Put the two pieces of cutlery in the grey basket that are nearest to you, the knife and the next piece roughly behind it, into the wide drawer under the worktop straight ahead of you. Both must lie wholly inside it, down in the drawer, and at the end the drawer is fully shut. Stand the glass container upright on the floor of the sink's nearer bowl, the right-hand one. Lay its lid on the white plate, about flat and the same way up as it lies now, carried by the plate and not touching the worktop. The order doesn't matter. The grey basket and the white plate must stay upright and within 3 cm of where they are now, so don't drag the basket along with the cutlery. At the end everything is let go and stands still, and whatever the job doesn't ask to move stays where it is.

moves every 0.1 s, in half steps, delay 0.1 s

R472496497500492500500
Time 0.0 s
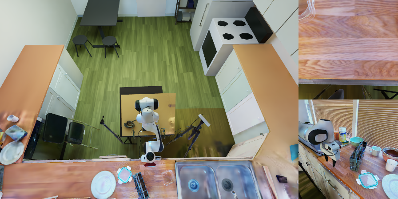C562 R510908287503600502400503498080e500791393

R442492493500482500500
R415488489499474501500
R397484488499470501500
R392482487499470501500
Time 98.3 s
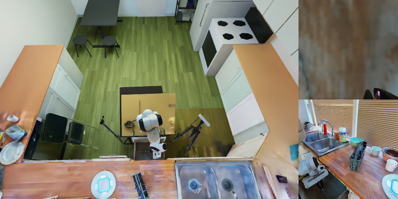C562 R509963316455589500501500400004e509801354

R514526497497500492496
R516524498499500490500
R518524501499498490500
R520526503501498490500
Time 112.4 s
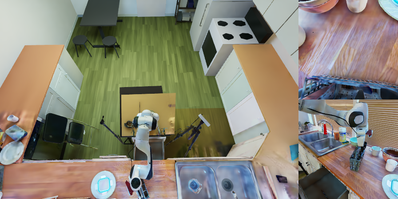C562 R475885228493599488453508588024e497802353

R494526477
R493528476
R493526476
R494520477
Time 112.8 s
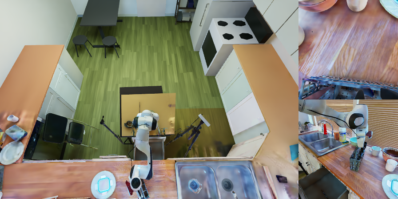C562 R475887227493599488453508588024e497802352

R494514477
R496510479
R496508479
R496508479
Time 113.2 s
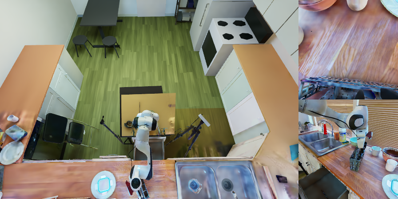C562 R475888227493599487453508588024e497802351

R496508482
R494508486
R496504490
R497498492
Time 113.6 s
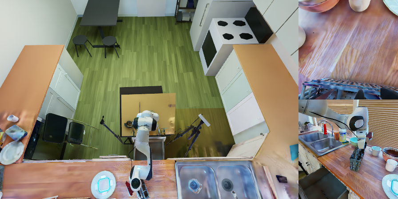C562 R475890225493599486453509588024e496803351

R500494494
R501494496
R501496499
hold
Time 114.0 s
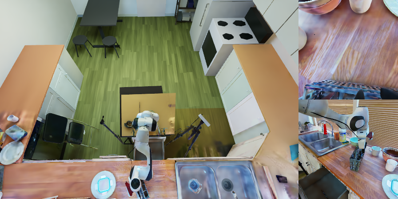C562 R474889224493599485454510588024e496803350

R503502503
R501502504
R501502504
R501500504
R499500504
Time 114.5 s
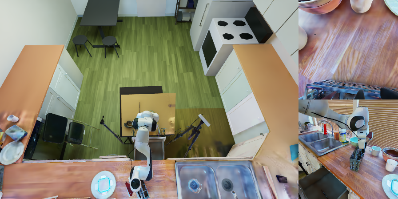C562 R474889224493599485454510588024e496803350

R499498504
R500498503
hold
hold
hold
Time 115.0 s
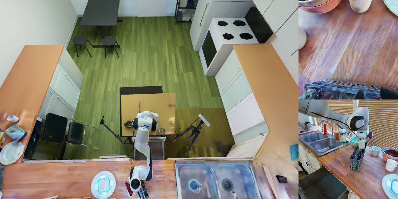C562 R474889224493599486454510588024e496803350

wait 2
R499500501500500500476
R499500501500500500476
R499500501500500500490
R500502503
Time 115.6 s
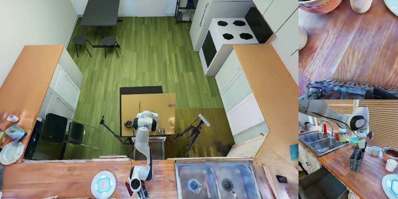C562 R475889224494599485454510588003e496803350

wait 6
R499494501
R497486503
R496468501
R494450503
R492424503
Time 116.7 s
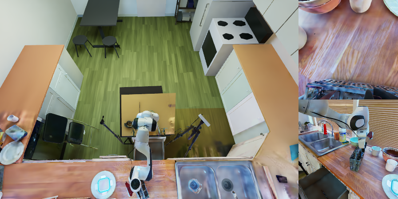C562 R474888224494599486454509588003e496803350

R490406504
R489394506
R489392506
R487394504
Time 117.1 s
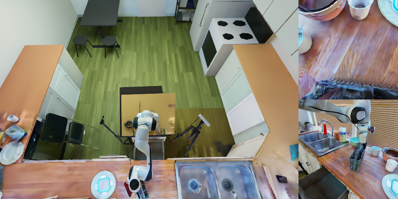C562 R473877224493599486453509588003e496802351

R489398503
R487400501
R487402501
R489412500
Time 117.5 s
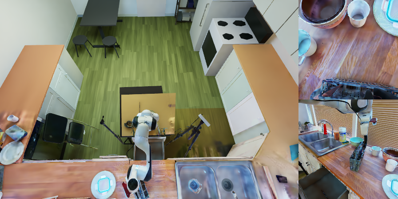C562 R472864225493599486453509588003e496802353

R490424499
R493450496
R494474494
R496492493
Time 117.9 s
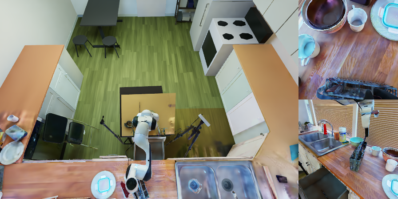C562 R471851226493599486453510588003e496802353

R496500493
R494500492
R494498492
R496498493
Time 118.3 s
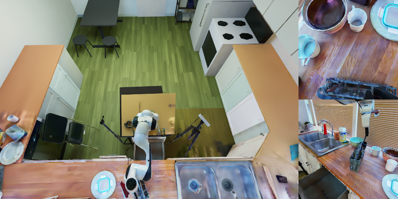C562 R471851226493599486453510588003e496802352

R497498494
R500498497
hold
hold
